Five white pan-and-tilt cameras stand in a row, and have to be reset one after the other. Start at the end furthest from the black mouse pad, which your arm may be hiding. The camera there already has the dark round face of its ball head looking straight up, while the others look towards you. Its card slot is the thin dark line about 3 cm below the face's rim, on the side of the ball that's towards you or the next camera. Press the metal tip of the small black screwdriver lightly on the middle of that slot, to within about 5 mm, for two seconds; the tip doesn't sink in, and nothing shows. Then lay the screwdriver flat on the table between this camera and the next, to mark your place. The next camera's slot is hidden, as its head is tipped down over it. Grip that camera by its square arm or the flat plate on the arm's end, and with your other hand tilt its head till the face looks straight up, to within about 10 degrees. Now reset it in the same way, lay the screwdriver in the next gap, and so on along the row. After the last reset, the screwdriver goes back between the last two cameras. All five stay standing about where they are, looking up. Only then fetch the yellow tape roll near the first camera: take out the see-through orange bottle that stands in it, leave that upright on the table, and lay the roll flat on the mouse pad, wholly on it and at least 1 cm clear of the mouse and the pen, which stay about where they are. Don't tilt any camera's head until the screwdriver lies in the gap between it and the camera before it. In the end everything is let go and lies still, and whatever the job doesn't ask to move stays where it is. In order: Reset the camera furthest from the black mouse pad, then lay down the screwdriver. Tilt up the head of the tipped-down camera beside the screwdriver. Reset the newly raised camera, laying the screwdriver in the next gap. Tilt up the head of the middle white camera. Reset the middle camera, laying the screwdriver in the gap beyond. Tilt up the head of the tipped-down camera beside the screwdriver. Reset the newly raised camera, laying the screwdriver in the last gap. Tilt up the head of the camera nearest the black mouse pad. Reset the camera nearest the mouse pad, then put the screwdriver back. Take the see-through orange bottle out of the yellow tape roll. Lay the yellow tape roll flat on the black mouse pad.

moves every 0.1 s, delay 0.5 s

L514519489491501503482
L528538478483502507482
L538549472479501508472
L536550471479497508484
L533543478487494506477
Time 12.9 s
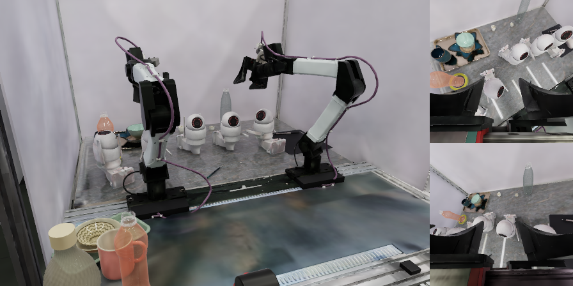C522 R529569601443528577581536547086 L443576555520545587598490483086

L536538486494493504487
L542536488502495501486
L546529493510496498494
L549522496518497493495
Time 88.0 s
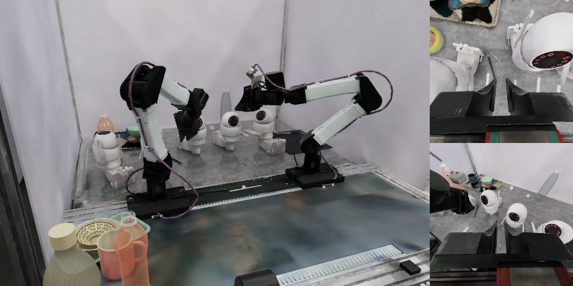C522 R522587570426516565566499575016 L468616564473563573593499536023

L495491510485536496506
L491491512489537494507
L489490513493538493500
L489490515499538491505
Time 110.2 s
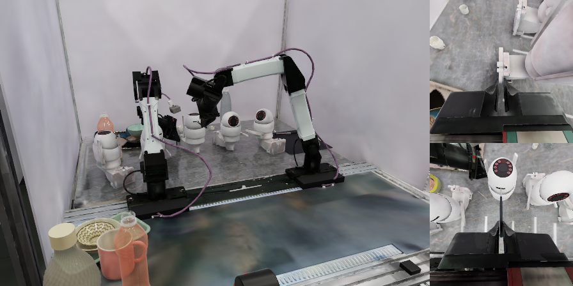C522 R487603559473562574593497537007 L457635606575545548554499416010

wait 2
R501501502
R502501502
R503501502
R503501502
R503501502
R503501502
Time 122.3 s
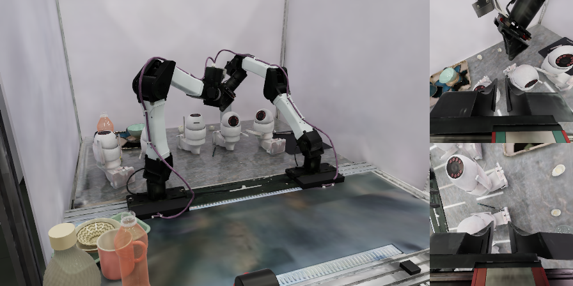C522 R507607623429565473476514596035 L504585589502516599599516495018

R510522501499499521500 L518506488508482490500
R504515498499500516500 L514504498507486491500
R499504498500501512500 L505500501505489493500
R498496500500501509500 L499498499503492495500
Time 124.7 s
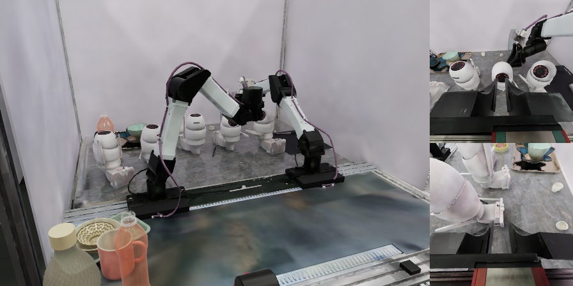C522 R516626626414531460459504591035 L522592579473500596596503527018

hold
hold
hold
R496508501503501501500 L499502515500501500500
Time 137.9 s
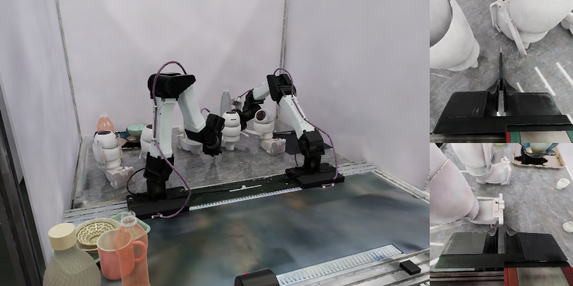C522 R513635625413532462460500592010 L499639566506551586599505490007

L516472473490488503493
L516472473489489504493
L517466477492488504493
L519458482495487503493
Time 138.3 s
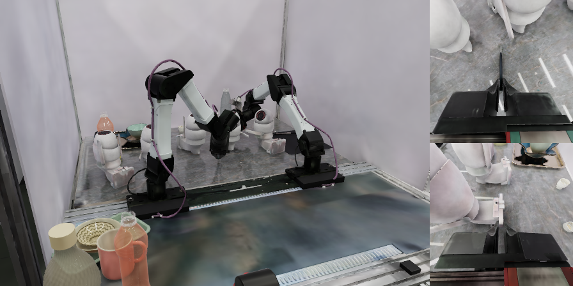C522 R513635625413532462460500592010 L505636560499562578599509495007

L522445496503485501493
L522436508511485499493
L515439515516485499493
L507444518518487499493
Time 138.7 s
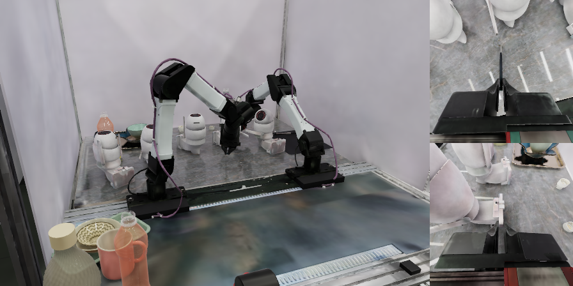C522 R513635625413532462460500592010 L516627553492572569599510501007

L501454517517489500493
L499461517516491500493
L498469516514492500493
L497475515512494500493
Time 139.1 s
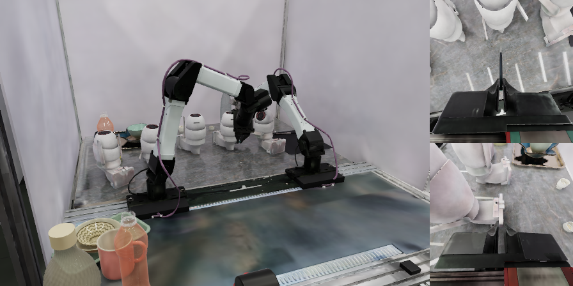C522 R513635625413532462460500592010 L526613555488570570599506511007

L496479511510495499493
L496482507509496499493
L496482506509496499493
L496482506509497499493
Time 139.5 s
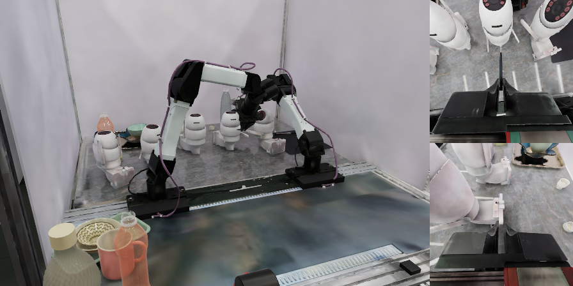C522 R513635625413532462460500592010 L528604560483564575598504518007

L497482506508497499493
L497483506508497499493
L498484505507497498493
L499486504506498498493
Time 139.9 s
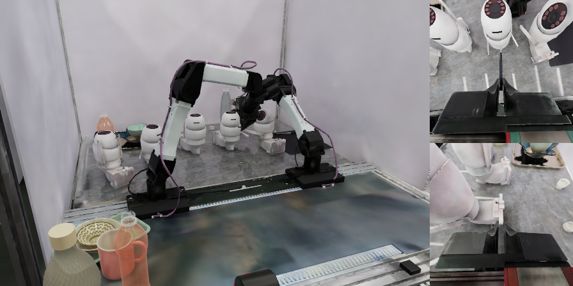C522 R513635625413532462460500592010 L528603561482562576598505519007

L500488502504499498493
L501490501503499498493
L502491500502500497493
L501494499
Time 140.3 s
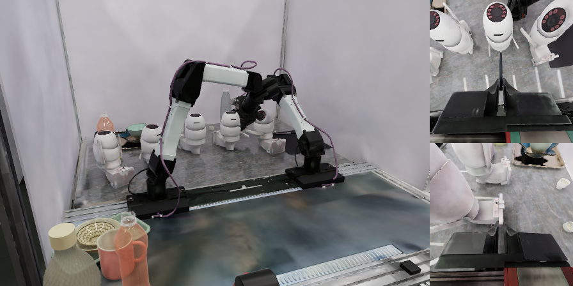C522 R513635625413532462460500592010 L527602562480559578598505522007

L500497498
hold
L500502499
L501504499
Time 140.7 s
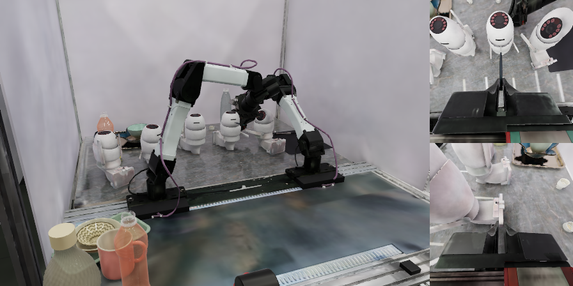C522 R513635625413532462460500592010 L527600563479556580597503523007

L500505499
L500505499
L500505499
L500505499
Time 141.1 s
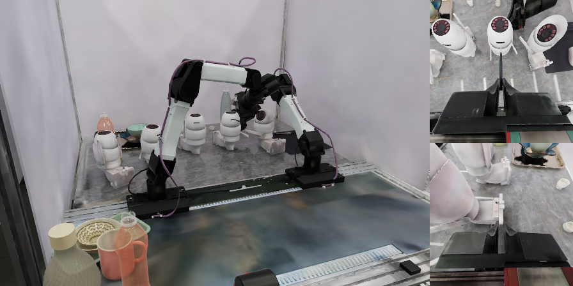C522 R513635625413532462460500592010 L527598563480556580597501523007

L499505499
L500504499
L500503499
L501502499
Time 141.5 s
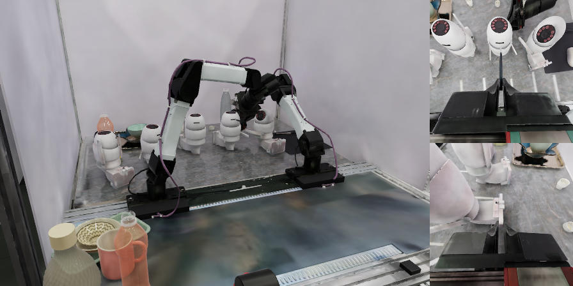C522 R513635625413532462460500592010 L527598563480556581597501523007

hold
L500502501
L499502503
L498502505
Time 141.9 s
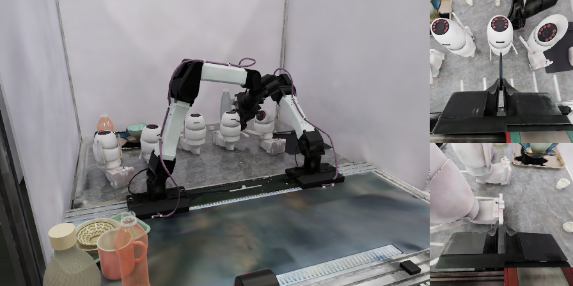C522 R513635625413532462460500592010 L527598563480556580597501523007

L498502505
L498502505
L497501504
L498500504
L498500503
L498500502
L498500503
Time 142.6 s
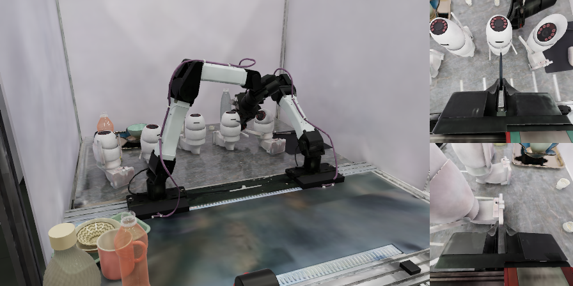C522 R513635625413532462460500592010 L527599563481556581597501523007

L498500502
L499500502
hold
hold
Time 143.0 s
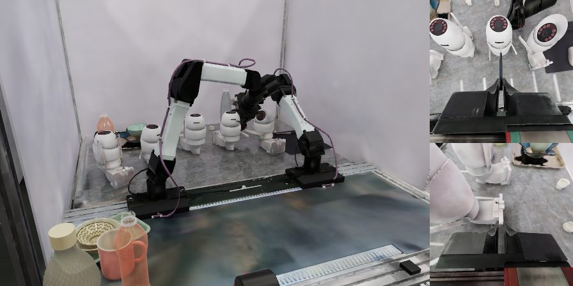C522 R513635625413532462460500592010 L527599564481556580597501523007

hold
L499499501
L497498502
L497498503
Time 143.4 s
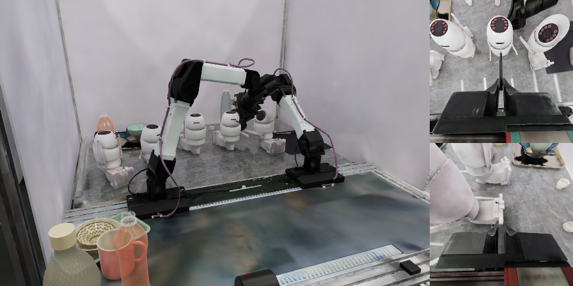C522 R513635625413532462460500592010 L526599564480557580597502523007

L496499504
L497499503
L498499501
L499498500
L499498500
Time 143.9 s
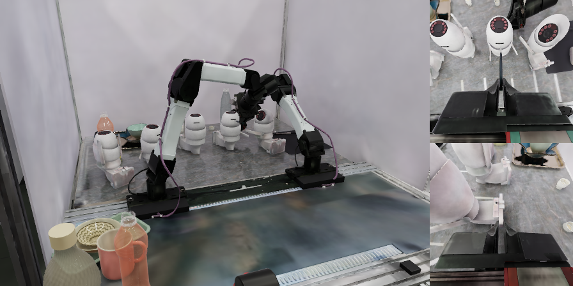C522 R513635625413532462460500592010 L526599565480557580597502523007

L499498500
L499498500
L499498499
L499498500
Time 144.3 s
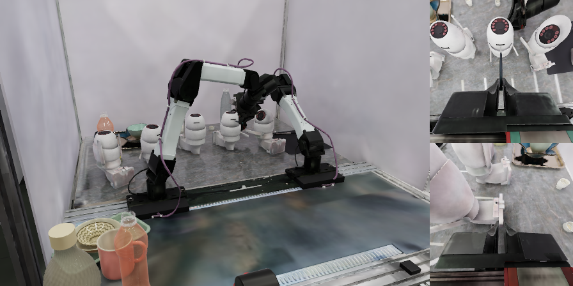C522 R513635625413532462460500592010 L526599566480557580597502522007

L499498500
hold
hold
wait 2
L500501501
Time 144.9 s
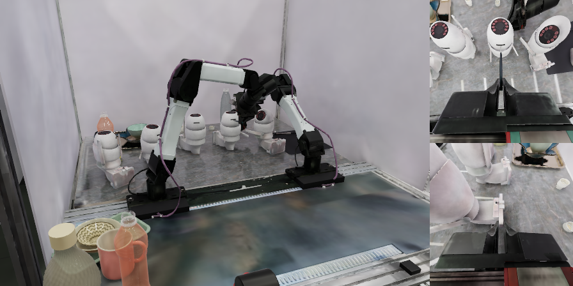C522 R513635625413532462460500592010 L525599566481557580597502522007

L499502503
L499502503
L499502502
L500502502
L500502502
L500502502
L499502502
L500502502
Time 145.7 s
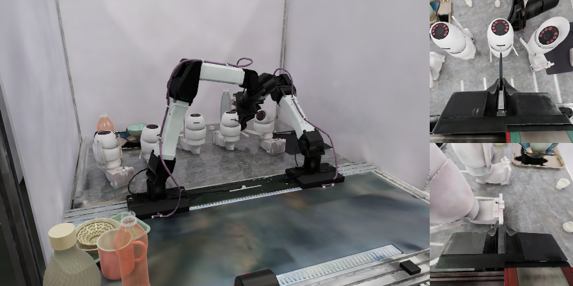C522 R513635625413532462460500592010 L525599566481556580597502522007

L500502502
L500502502
L500502502
L500501502
L500501502
L500501502
L500501502
L500501502
hold
hold
L500501502
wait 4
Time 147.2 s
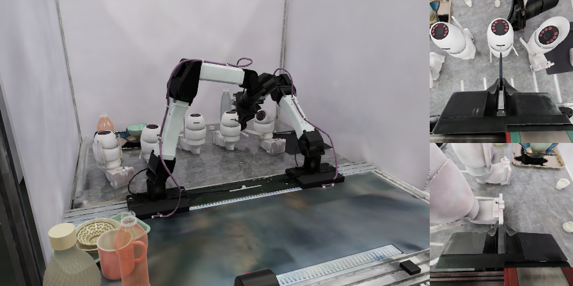C522 R513635625413532462460500592010 L525599566481557580598502522007

hold
hold
hold
hold
